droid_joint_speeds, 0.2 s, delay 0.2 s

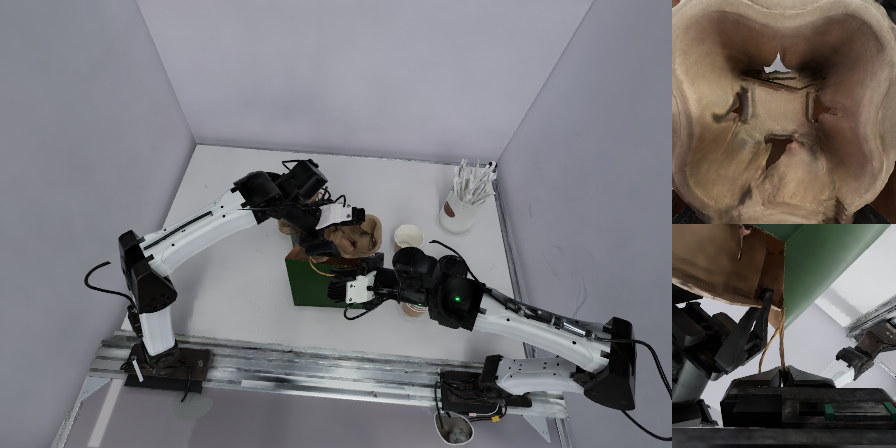R joints 67 72 60 -9 -4 -48, 151 -8 313, 30 88 -36, -74 -3 -67, 3. L joints -50 108 112 -61 22 31, 254 -2 276, 4 -62 -78, -100 -3 -2, 77. Camera -163 -13 986, 54 2 -84, 8 -100 3

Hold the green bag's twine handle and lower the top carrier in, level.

[0.00, 0.00, 0.00, 0.02, -0.05, -0.03, 1.00, 0.00, 0.05, 0.01, -0.01, -0.02, -0.02, 0.18]
